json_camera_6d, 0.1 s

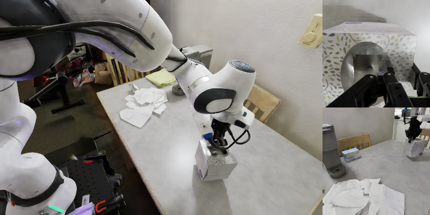R 205 144 634, -1 74 68, -13 -67 73, 25. Camera 686, 0 -74 -67
{"arm": {"position": [0.205, 0.144, 0.634], "rotation": [-0.992, 0.082, -0.100, -0.129, -0.673, 0.728], "gripper": 0.025}}

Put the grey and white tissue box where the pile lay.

{"arm": {"position": [0.178, 0.130, 0.664], "rotation": [-0.993, 0.076, -0.090, -0.118, -0.662, 0.740], "gripper": 0.000}}
